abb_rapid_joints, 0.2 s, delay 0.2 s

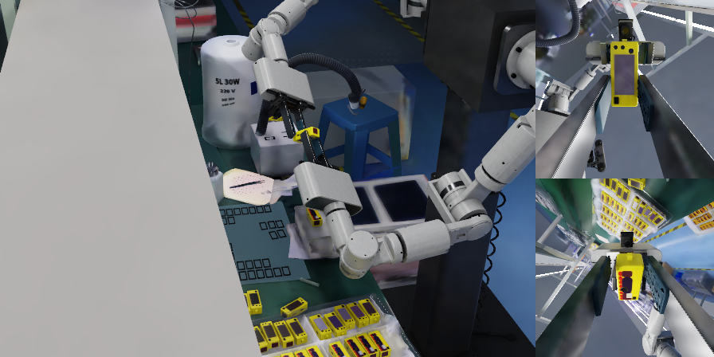R joints -6 82 -4 -56 142 46 75, 478 52 330, -3 87 -50, -80 -32 -51, 34. L joints -113 -104 78 -65 -100 92 -52, 457 89 334, 6 -88 46, 80 32 51, 24. Camera 848 1415 1064, -18 -84 -52, -98 22 0
T_ROB_R: MoveAbsJ [-5.9,82.4,-3.7,-56.1,142.3,46.0,75.1], vmax, fine, tool0;
T_ROB_R: g_MoveTo 33.6;
T_ROB_L: MoveAbsJ [-113.5,-104.5,78.2,-65.3,-99.8,92.3,-52.2], vmax, fine, tool0;
T_ROB_L: g_MoveTo 24.0;

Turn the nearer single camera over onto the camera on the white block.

T_ROB_R: MoveAbsJ [-6.0,82.6,-3.7,-55.9,142.3,46.2,75.0], vmax, fine, tool0;
T_ROB_R: g_MoveTo 0.0;
T_ROB_L: MoveAbsJ [-113.5,-104.5,78.1,-65.3,-99.9,92.1,-52.1], vmax, fine, tool0;
T_ROB_L: g_MoveTo 0.0;
